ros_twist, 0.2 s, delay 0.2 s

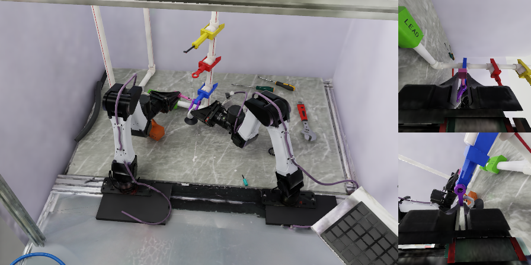R 313 74 133, 55 83 7, 40 -19 -90, 10. L 392 162 152, 89 -45 0, 0 0 100, 19. Camera -740 -45 1165, 67 7 -74, 9 -100 -1

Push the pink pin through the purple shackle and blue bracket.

right_twist: {linear: {x: 0.000, y: 0.000, z: 0.000}, angular: {x: 0.00, y: 0.00, z: 0.00}}
right_gripper: {position: 0.000}
left_twist: {linear: {x: -0.014, y: -0.015, z: 0.009}, angular: {x: 0.17, y: -0.07, z: 0.06}}
left_gripper: {position: 0.000}
